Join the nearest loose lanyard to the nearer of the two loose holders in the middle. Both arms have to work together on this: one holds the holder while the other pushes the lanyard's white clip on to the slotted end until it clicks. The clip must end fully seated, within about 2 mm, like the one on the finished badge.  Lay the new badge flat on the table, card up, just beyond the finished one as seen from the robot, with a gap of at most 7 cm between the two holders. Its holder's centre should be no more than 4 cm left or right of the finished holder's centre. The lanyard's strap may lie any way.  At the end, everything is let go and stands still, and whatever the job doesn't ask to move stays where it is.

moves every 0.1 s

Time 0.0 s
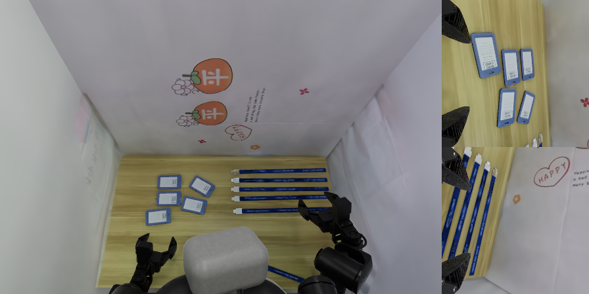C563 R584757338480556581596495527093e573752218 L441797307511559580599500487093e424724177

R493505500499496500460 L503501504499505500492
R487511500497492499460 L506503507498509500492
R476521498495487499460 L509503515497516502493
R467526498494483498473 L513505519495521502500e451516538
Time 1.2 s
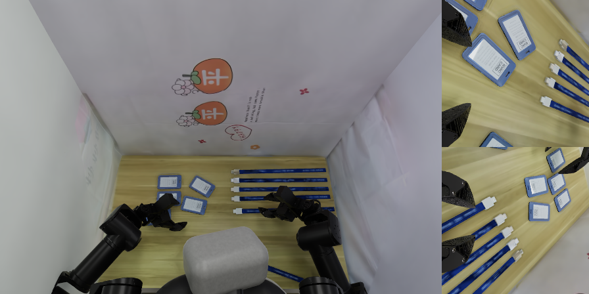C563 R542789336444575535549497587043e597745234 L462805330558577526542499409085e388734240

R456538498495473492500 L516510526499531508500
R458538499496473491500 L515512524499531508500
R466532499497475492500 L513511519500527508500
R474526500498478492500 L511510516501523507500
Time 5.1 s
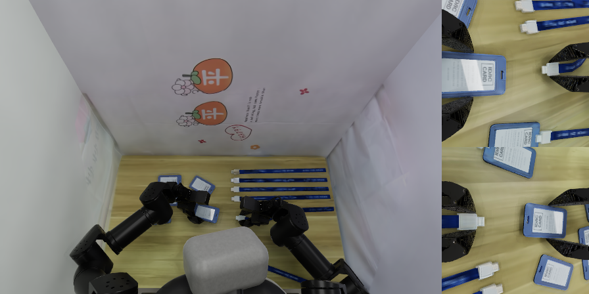C563 R521812325451587507514499599025e595746249 L485813331549587489477501403068e403737271

R497504474500509501490 L533502477
R495506481500507501490 L528504480
R493506488500504500490 L519505486499501500490
R493505494500502500490 L514506490
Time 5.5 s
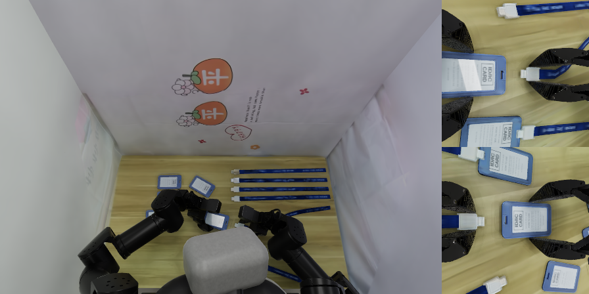C563 R520814317452587513524499597025e593748240 L497815323549587488475500403068e408741270

R494503498 L507505495
R496503498 L503505497
R499502499 L501503499
hold
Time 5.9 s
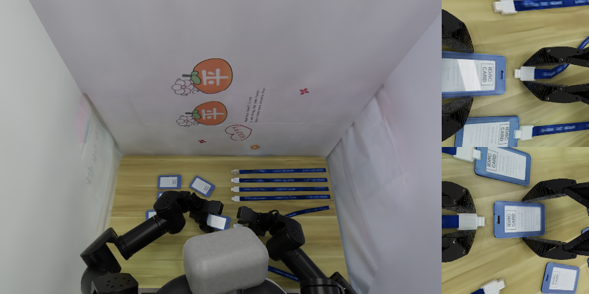C563 R518815317452587513525499597025e592748240 L498816322549587488475500403068e409741270

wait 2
R491500500
R484500500
R479499502
R482500504
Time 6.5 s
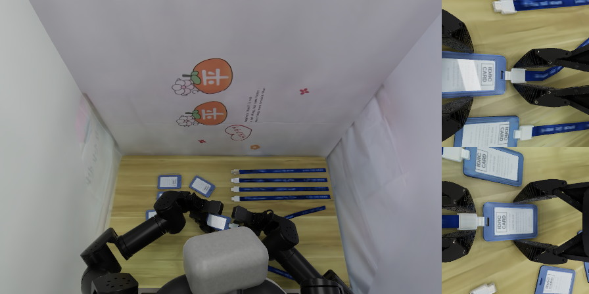C563 R513815317452587513525499597025e589750242 L498816322548587488475500403068e409741270

R486500504
R488498502
R489498502
R493498500 L502499499
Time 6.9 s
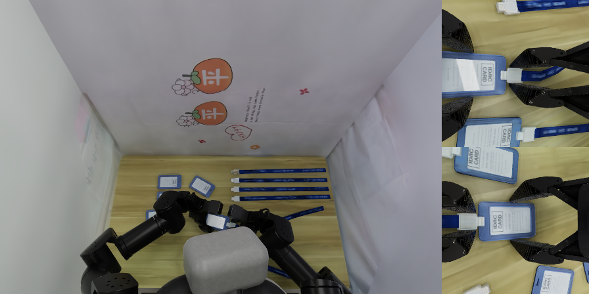C563 R511816318453587513526499597025e587751244 L497817323548587488476500403068e409741270

R497498499 L503499498
R498498498 L504498498
R499499498 L504500498
R500501498 L503502498
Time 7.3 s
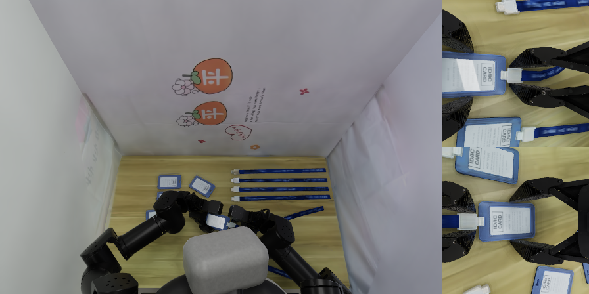C563 R511816318453587513525499597025e587751243 L497817323548587488476500403068e409742270

R501503498 L503504498
R501503498 L502504499
L501502499
hold
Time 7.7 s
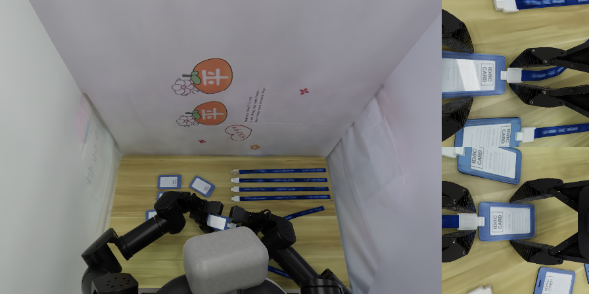C563 R512817318452587513525499597025e588750242 L498818322548587488475500403068e409742269

hold
hold
R499499500500500501516 L500499500500501500514
R499498500500500500516 L500499500500501500514
R500494500500500500513 L500494500500500500511
